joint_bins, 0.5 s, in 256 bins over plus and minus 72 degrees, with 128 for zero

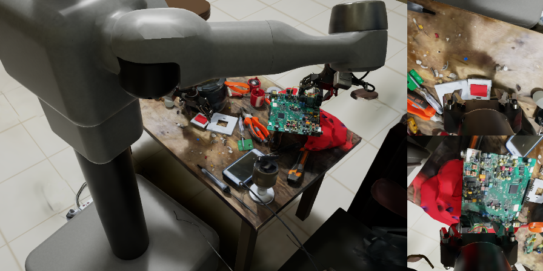R joints 27 48 -93 60 -94 38 30, 608 -262 130, 16 32 -93, -56 81 18, 74. L joints 156 75 -75 -102 19 22 42, 385 17 31, 27 -7 -96, -14 98 -11, 75. Camera -325 -591 947, 52 44 -73, 64 -77 0

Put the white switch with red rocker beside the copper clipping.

128 128 128 128 128 128 128 96 129 129 128 130 128 128 128 139
